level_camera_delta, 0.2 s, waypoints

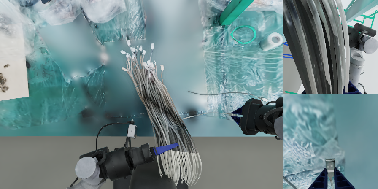R 333 824 -43, -16 99 3, -20 0 -98, 11. L 92 696 -133, 93 3 36, -7 -96 28, 27. Camera 851, -2 100 4, 100 2 0

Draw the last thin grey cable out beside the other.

R537500501500501500489 L500500500500500500473
